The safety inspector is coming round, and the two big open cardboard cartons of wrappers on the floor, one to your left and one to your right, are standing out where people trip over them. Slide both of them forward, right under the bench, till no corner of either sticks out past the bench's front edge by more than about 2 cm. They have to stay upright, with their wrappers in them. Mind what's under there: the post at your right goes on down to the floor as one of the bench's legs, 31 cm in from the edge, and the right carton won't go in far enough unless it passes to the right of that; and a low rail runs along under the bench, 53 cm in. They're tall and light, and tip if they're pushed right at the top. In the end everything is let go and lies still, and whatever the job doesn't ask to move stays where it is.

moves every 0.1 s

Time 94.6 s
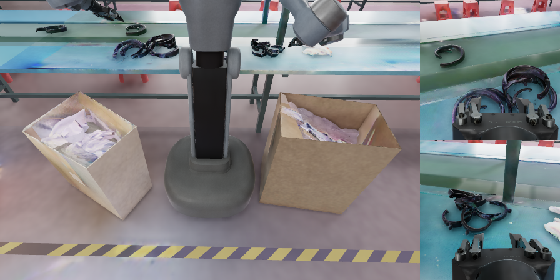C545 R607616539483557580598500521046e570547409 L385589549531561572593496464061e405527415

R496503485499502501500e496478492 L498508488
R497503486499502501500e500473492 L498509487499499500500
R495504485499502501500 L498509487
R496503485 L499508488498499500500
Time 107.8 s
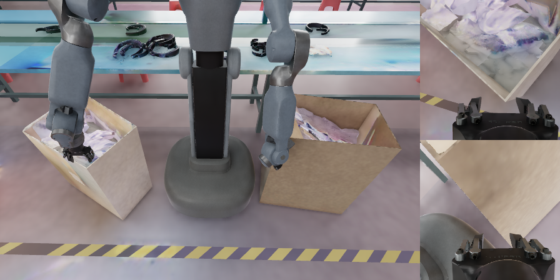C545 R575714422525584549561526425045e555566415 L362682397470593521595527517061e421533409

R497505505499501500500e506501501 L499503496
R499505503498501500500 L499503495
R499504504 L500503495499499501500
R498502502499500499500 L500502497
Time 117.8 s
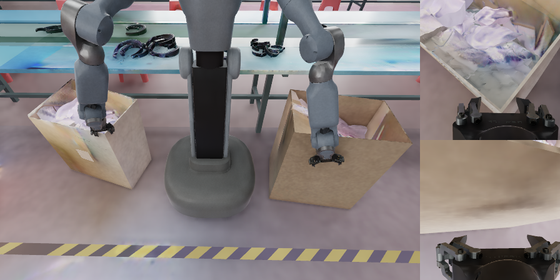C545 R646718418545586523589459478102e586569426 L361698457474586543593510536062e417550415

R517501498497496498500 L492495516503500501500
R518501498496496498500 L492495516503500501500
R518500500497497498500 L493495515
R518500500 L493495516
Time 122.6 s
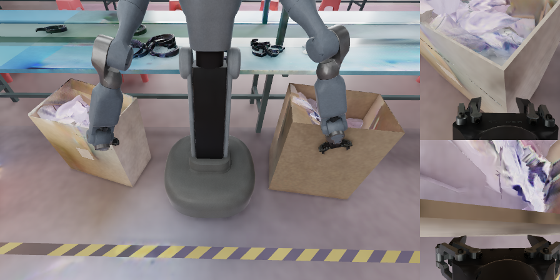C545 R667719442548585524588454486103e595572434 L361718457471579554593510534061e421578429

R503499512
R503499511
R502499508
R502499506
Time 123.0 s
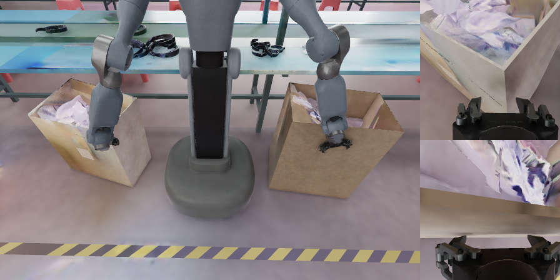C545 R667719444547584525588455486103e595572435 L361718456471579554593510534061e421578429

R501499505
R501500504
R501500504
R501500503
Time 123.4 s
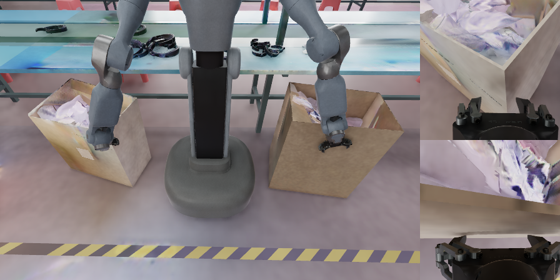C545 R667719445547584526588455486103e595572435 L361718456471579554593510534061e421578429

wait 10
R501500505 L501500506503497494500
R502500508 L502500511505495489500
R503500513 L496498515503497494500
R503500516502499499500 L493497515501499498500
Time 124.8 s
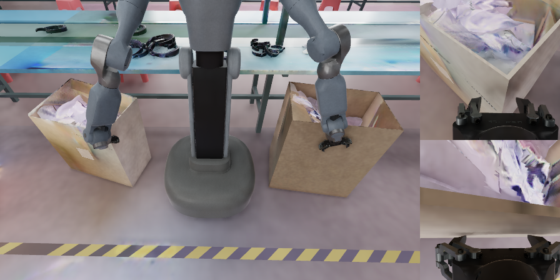C545 R668719447548584526588454486104e596572435 L362718460477580556592499539061e420578430

R502500513 L496497512
R502500513 L495496511
R503500511 L495496514501499501500
R503500515501499500500 L495495519
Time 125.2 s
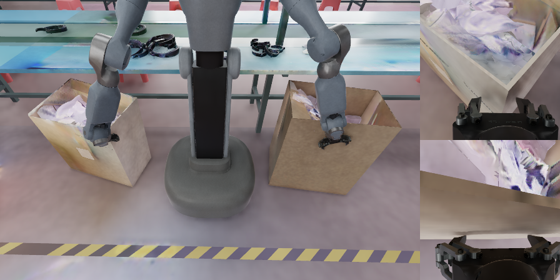C545 R669719451548583527588454486104e596572436 L361718462478581554592498540061e420577429

R503500518 L493494523503500501500
R502500518 L492493524504500501500
R502500518501499500500 L491493523503500501500
R502501518 L490492524503500501500
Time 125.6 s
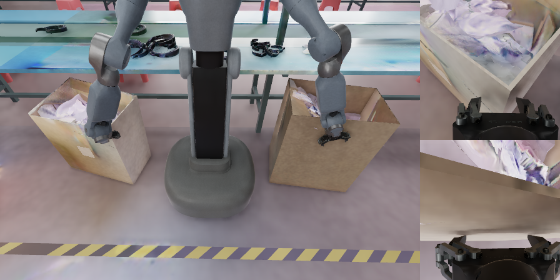C545 R671718457548583528588454487104e598573437 L361717467478580555591497541061e420576428

R502501515501499500500 L490492521503500502500
R502500515501498501500 L489493520503499502500
R501500515 L489493519
R501501516501499500500 L489492521503499501500
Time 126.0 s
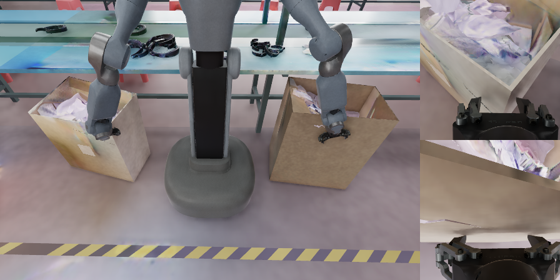C545 R673718462547583530588454488104e599573439 L360716472478579556591496541061e419576428

R500502517502499500500 L489492523503500502500
R501501519 L489492523503500502500
R502501517501498500500 L489492523503499502500
R501501515 L489492523503499502500
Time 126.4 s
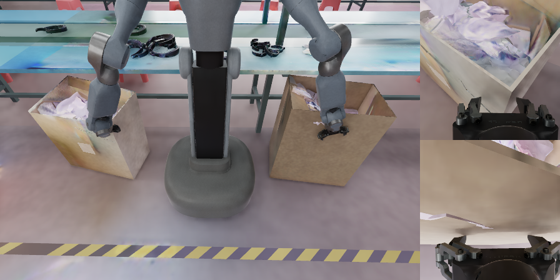C545 R674718469547582532588454488104e600574441 L359715477477579557591496542062e419576428

R501501515 L489491524503499502500
R500501515501499501500 L489491524503500501500
R500501518 L489491524504500501500
R501501518502498500500 L489491523504499502500
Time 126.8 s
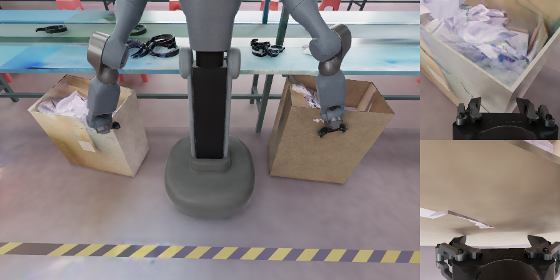C545 R675718475547582534588455488104e601575442 L358713483477578559590495542062e418576429

R501501516 L490492524504499502500
R501501515 L490492525504499502500
R501501514501499501500 L490492524503499502500
R501501516 L490491524503499502500
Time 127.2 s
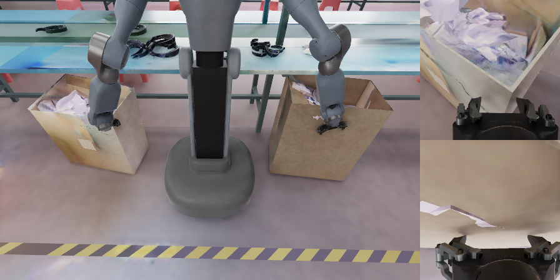C545 R676718481546581536588455489104e602576445 L357712488476576560590495544062e418576429

R501501516501499500500 L490491524504499502500
R502501514501499500500 L489491524504499502500
R502501514 L489491524504499502500
R502501515501498500500 L489491525504499502500
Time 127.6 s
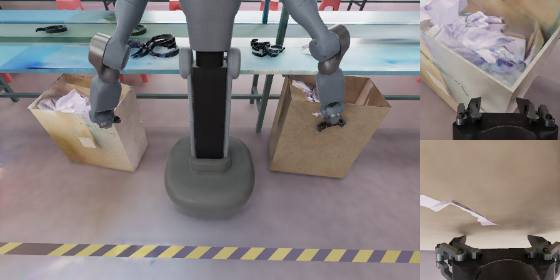C545 R678718487546580538589455489104e603577447 L355711494475575561589494544062e418577430

R501501514 L489491524504499502500
R501501513 L489491524504499502500
R500502514501499500500 L489491524504499502500
R500501517e498506506 L489491524504499502500
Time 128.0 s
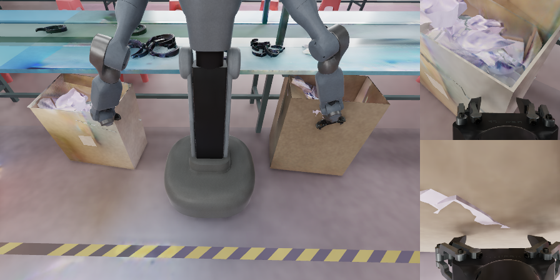C545 R679718491546580539588454490104e604578449 L354710498474573563589493545062e418578431

R500501517501498500500 L489490524504499502500
R500502513 L490490524504499502500
R500502513501499501500 L489490524504499502500
R501502514 L489490524504499502500
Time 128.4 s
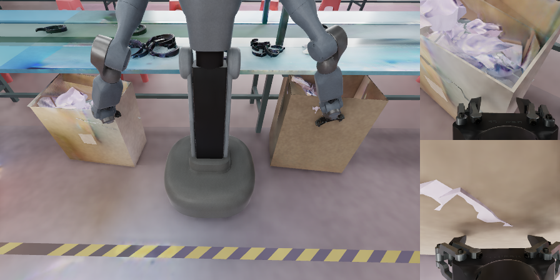C545 R680718499545579542589455491104e604579452 L353709505472571565588492546062e418579432

R501501515501499500500 L489490523504499502500
R501501515 L489490523504499502500
R501502514501499500500 L489491523504499502500
R501502514501498500500 L489490523504499502500
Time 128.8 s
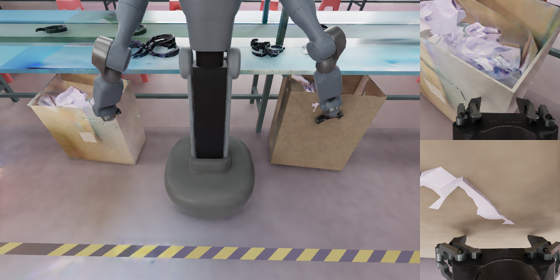C545 R681718505544578544589455491104e604581455 L352708510471569567588491547062e418581434

R501501514 L490490523504499502500
R501501513501499501500 L490490522504498503500
R500502514 L489490522504498503500
R501502514501499500500 L491490522504499502500
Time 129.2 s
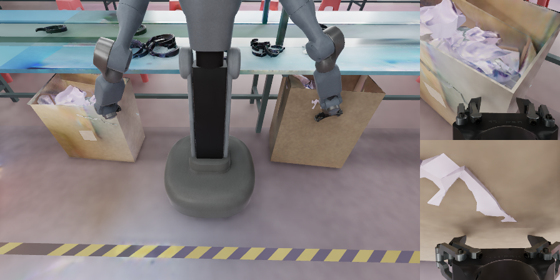C545 R682718511543578545589455492104e605582458 L350706516469567568587491548062e418582435

R501502514 L492491520503499502500
R501501514501499500500 L491491520503499502500
R500501514 L491491520504499502500
R500502512501499500500 L492491519504499502500
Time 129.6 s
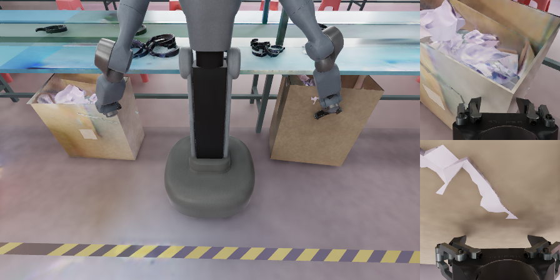C545 R683717515543577547589455492104e605583460 L349705520468565569587491549062e418583436

R500500500 L500500500500500500500
R500500500 L500500500
R500503494
R499502494 L499498504
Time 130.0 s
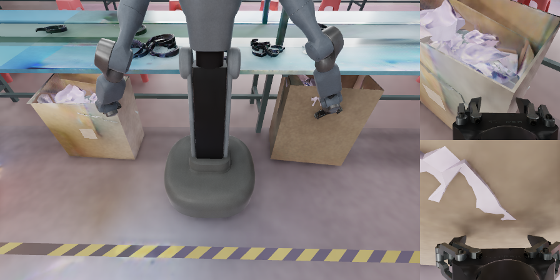C545 R683717516543576549589455493104e606583460 L349705521468565569587491549061e418584437

R499502493 L499499502
R499503494
R499503495
R499503495
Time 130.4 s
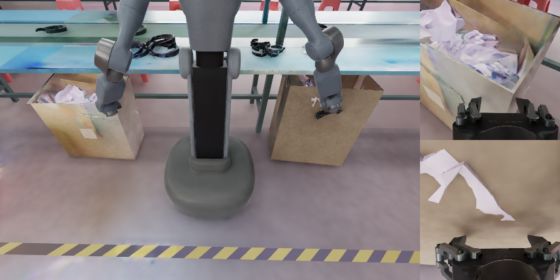C545 R683717515543576549589455493104e606583460 L349705521468565569587491549061e417583437

R499503495
R499502495
R499501497
R499501498
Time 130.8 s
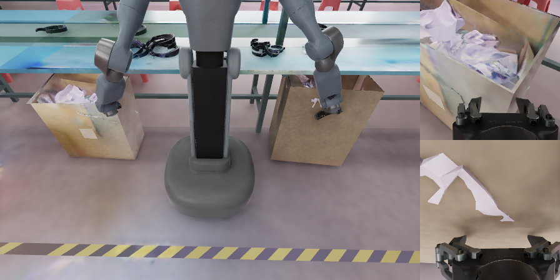C545 R683717514543577548589455493104e605583460 L349705521468565569587491549061e417583437

hold
hold
hold
R498504493499502498500
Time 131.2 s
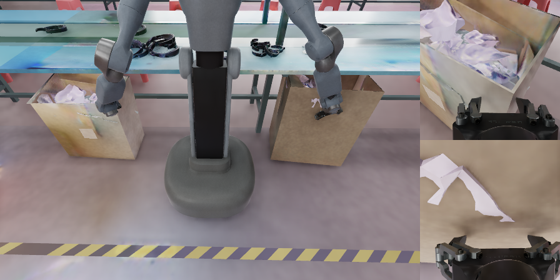C545 R683717514543577548589455493104e605583460 L349705521468565569587491549061e417583437

R497508487498503497500
R495509485498503497500
R497507489499502498500
R497505492499501498500
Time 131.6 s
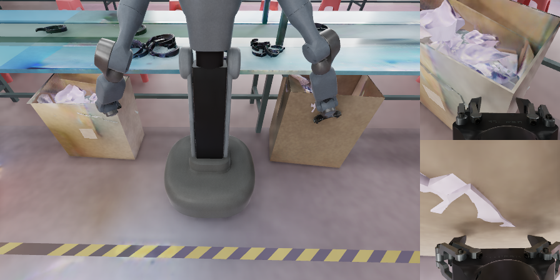C545 R682720508548576544586451490104e603585459 L349705521468565569587491549061e417583437

R498504494499501498500
R498504495
R498503495499501499500
R499502497
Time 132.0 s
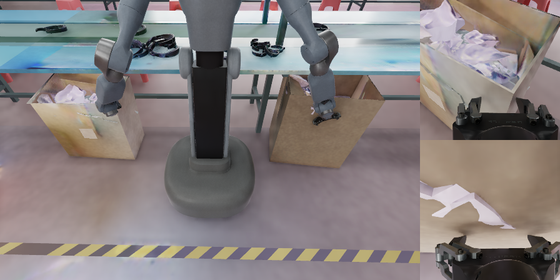C545 R681722506551575542585449489104e601586459 L349705521468565569587491549061e417583437

R499502498
R499503497
R499503497
R499503497
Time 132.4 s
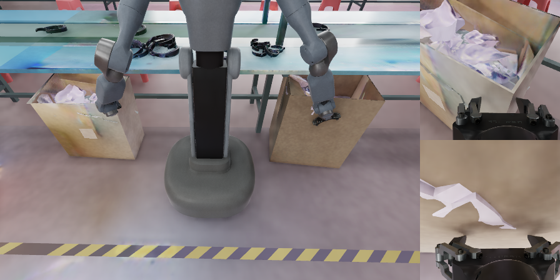C545 R681722506551575542585449489104e601586459 L349705521468565569587491549061e417583437

R499502497
R499502497
R499502497
R499502497
R499501497
R499501498
R499501498
R499501498
R500501498
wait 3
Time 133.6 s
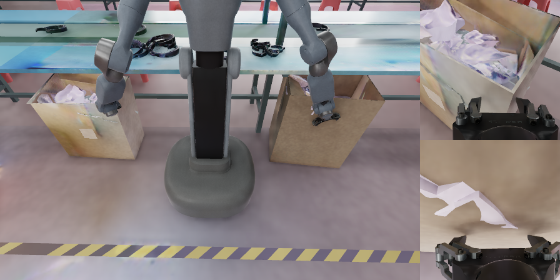C545 R681723506551575542585449489104e601586459 L349705521468565569587491549061e417584437

R501500502 L499499503502499501500
R501500505 L498498505
R501499509501499499500 L499499506502499500500
R502499512 L499499506
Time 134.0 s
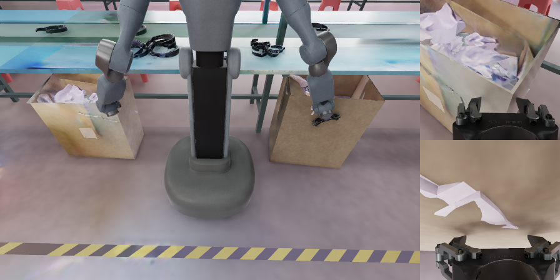C545 R681723506551575542585449490104e601587460 L348704523467563570587491549061e418584437

R502498518 L498498507502499501500
R502497523503499499500 L498498507
R501496527504498499500 L498498507502498501500
R501496528504498499500 L499498507
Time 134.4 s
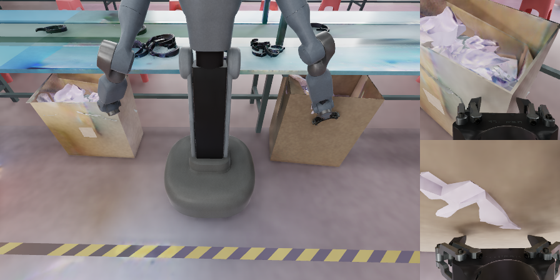C545 R682723510552575542584447490104e601588463 L347703526465561571586491551061e418586439

R501497527504499499500 L499498507502499500500
R501497527504499500500 L499498508
R501496527504498500500 L498498508502499501500
R501496526504498499500 L498498507
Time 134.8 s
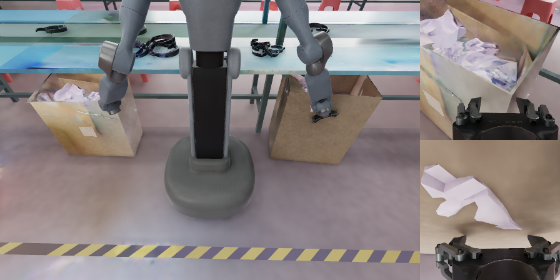C545 R683724515551573544584447489104e601589467 L346703529463559572585490552062e418587440

R501496521503499499500 L500499504
R501496520503499499500 L500500503501499500500
R501496520503499499500 L500499504
R501496522504499500500 L500499505502499500500e497500502
